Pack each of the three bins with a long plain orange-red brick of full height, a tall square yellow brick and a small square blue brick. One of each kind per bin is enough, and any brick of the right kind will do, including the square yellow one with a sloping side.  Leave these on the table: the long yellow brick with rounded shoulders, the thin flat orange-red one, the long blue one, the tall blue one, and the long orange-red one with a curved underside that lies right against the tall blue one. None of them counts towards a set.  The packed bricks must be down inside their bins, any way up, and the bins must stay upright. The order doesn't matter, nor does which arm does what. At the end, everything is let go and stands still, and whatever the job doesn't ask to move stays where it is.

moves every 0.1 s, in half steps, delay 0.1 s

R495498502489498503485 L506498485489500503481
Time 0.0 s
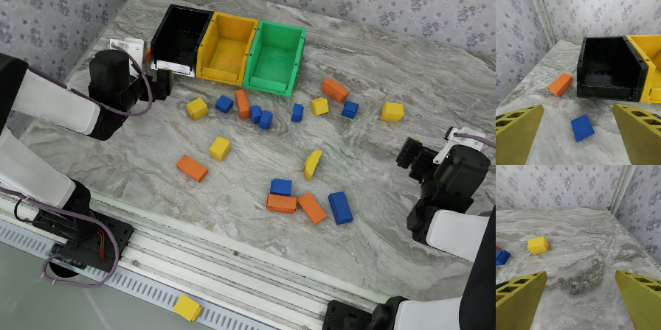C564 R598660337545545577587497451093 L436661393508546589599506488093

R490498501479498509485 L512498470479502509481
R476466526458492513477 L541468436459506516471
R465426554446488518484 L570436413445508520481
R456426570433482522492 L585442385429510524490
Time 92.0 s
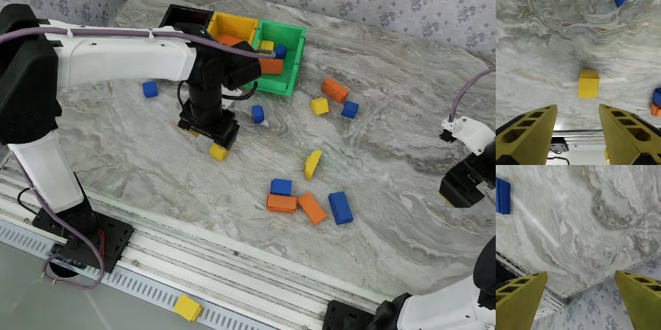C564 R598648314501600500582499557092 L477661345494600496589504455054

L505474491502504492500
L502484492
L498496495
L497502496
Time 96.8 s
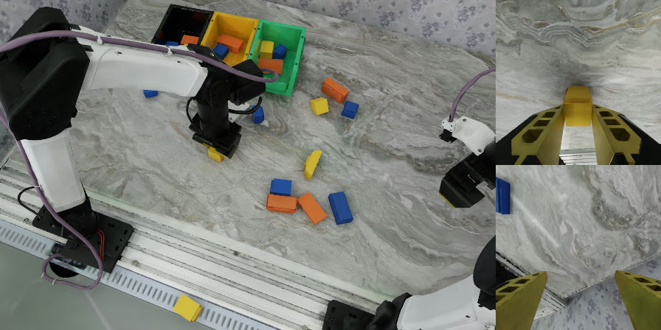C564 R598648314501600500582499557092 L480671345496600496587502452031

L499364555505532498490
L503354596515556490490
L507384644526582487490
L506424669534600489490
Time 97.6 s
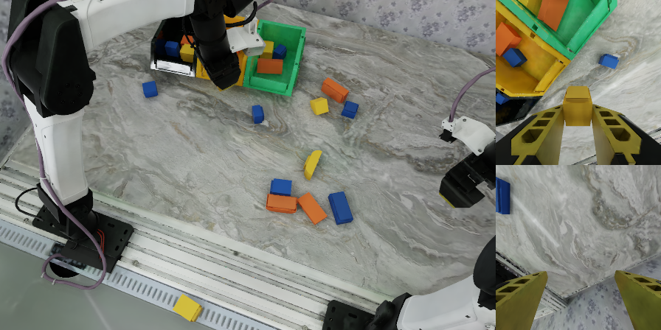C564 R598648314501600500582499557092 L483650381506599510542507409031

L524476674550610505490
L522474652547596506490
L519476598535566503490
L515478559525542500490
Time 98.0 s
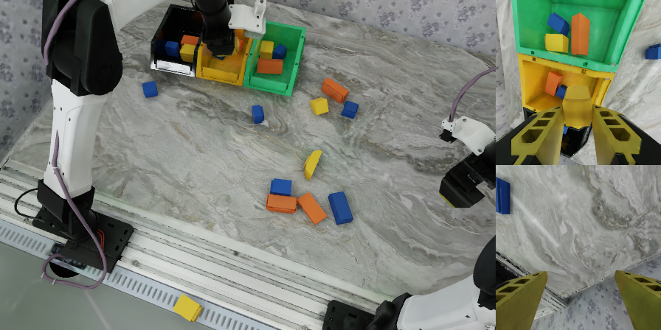C564 R598648314501600500582499557092 L485650406512596523494524403031

L510480531517522498490
L511478525514512496490
L511478525513506493490
L510478524513502493490
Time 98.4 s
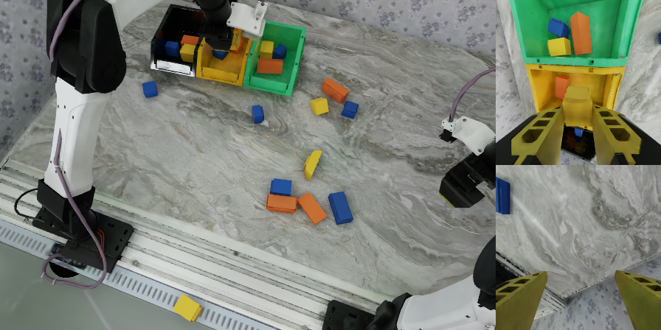C564 R598648314501600500582499557092 L486650409513596526480528406031

L509480521510500494490
L505484516507498495490
L503486511505498496490
L500494504
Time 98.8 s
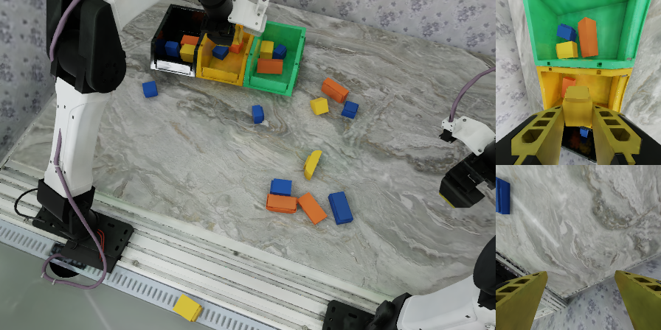C564 R598648314501600500582499557092 L487648412516594529480532408031

hold
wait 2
L506508506503500499490
L511516513505500496490
L515552518
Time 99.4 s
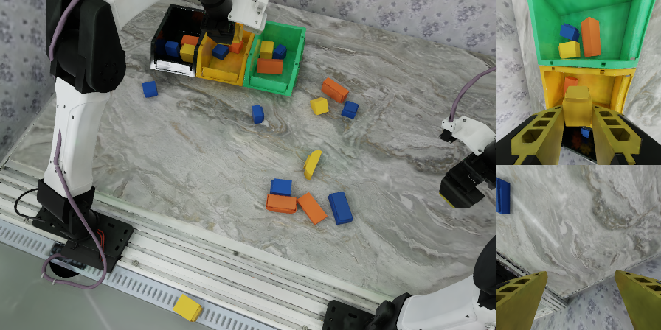C564 R598648314501600500582499557092 L487648413516594531480534408031

L516590516
L509608508
L506610501494500503490
L504586497493500505490
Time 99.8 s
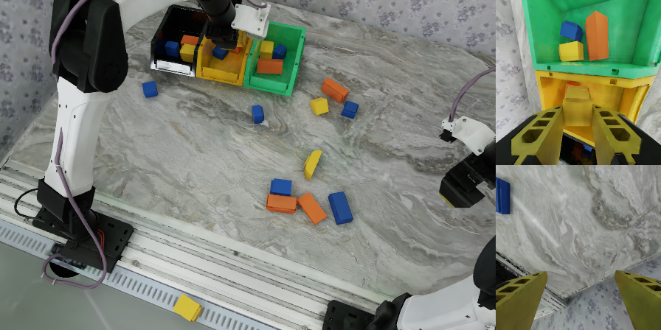C564 R598648314501600500582499557092 L489656415518593533481536409031

L503562495494500503490
L499544493
L499536490
L495534488494500503490
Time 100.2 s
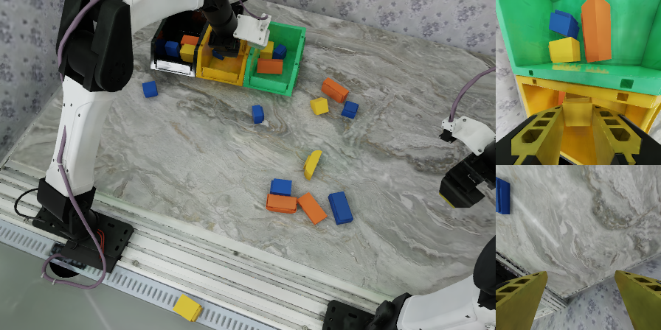C564 R598648314501600500582499557092 L489662416518593533481536409031

L496534486493500505490
L494534485493500505514
L494534485493500505510
L496532486493500505507
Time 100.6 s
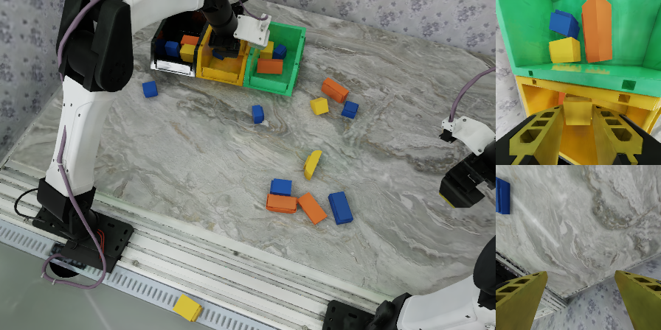C564 R598648314501600500582499557092 L489663416517593533480536409037

L499524490495500504500
L498512495
hold
hold
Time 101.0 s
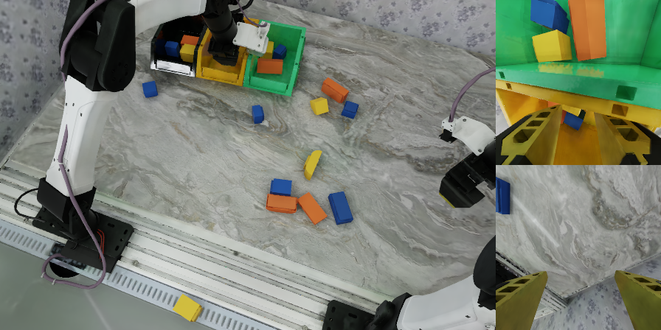C564 R598648314501600500582499557092 L488667415516594530480533408041

L498486499500500500500
L495476497497500501500
L491436500
L491396504496500503500
L478380502497496501500
L457396487493494501500
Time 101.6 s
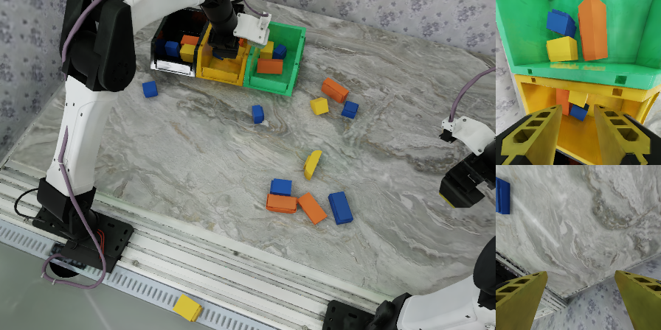C564 R598648314501600500582499557092 L490658416517593531480534408041

L405448444480484507511
L368462417474478506511
L347452396476472502540
L349436397480468498540
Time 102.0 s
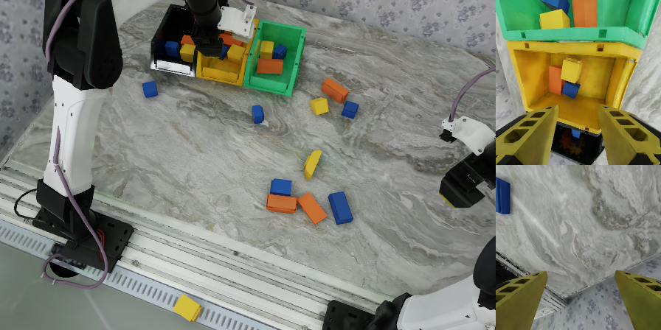C564 R598648314501600500582499557092 L476656410509597522486523404059

L354438400483466497525
L356452396482468499505
L353466390477468503500
L353472386476468505500
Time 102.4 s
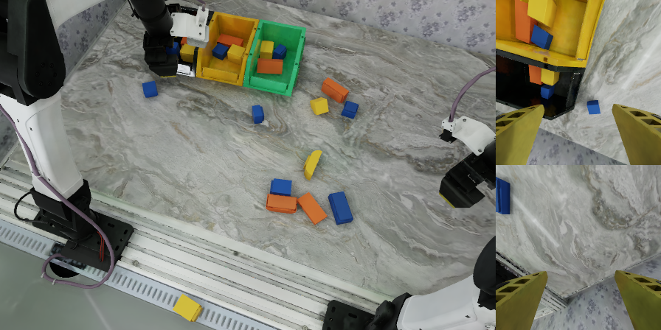C564 R598648314501600500582499557092 L451651396504599514504514401092

L357470388476468505500
L360472385478470506500
L394472406481478505500
L427474422485488506500
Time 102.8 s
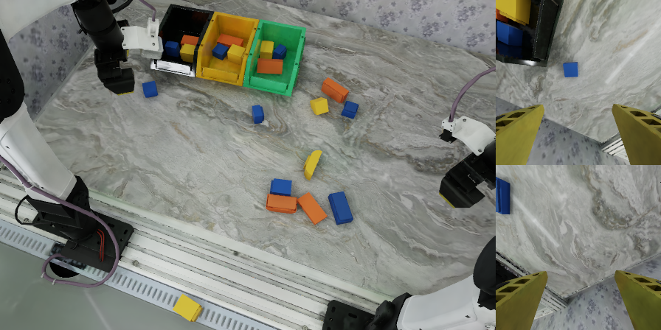C564 R598648314501600500582499557092 L427650382499600504524504403092

L465478448489498503500
L481480460492504502500
L488478468495504502500
L489478471
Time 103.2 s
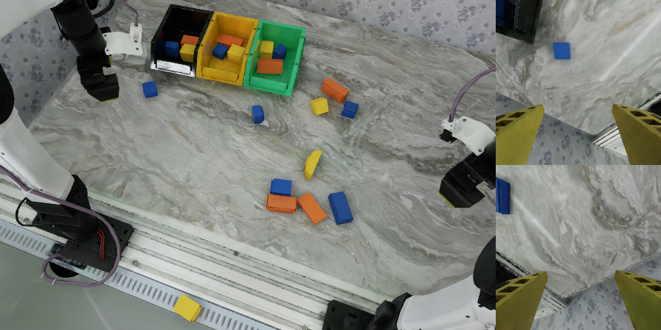C564 R598648314501600500582499557092 L422650377498600500528501404092

L491478472
L491478472
L493480475
L495488481
